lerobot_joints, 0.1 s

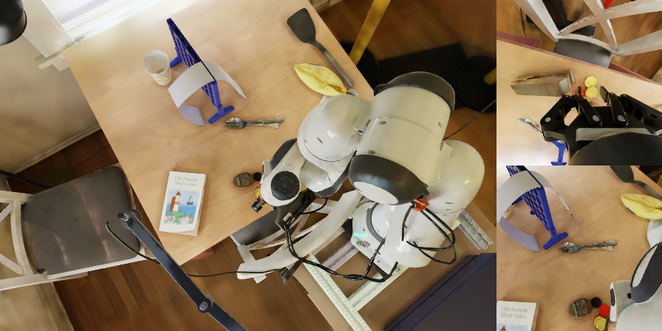R joints 25 17 -1 -155 -87 177 103, 278 213 34, 13 2 -99, -16 99 0, 49. Camera 161 366 1236, 19 -13 -97, -60 -80 -1
{"j1.pos": 25.0, "j2.pos": 17.3, "j3.pos": -0.7, "j4.pos": -155.3, "j5.pos": -87.3, "j6.pos": 177.3, "j7.pos": 102.9, "grip.pos": 55}

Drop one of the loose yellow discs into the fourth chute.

{"j1.pos": 25.5, "j2.pos": 19.6, "j3.pos": -0.7, "j4.pos": -153.2, "j5.pos": -88.4, "j6.pos": 177.5, "j7.pos": 104.3, "grip.pos": 54}
